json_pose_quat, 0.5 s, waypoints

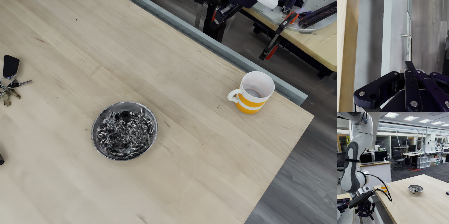R 252 -20 -25, 37 -37 -85, -93 -13 -35, 0. Camera 759 337 548, -30 -35 -89, -75 66 -1
{"arm": {"position": [0.252, -0.020, -0.025], "rotation": [0.006, 0.701, -0.659, 0.273], "gripper": 0.000}}

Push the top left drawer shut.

{"arm": {"position": [0.304, -0.006, -0.053], "rotation": [-0.059, 0.671, -0.663, 0.325]}}
